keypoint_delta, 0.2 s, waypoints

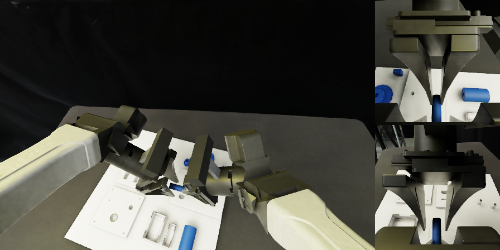R -14 468 170, -84 50 20, 24 1 97, 12. L -53 471 177, 78 59 -20, -24 -1 -97, 34. Camera 569, -2 78 63, 100 3 0

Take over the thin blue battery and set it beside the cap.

R500500500503500511497500488 L499495501500502498501501507
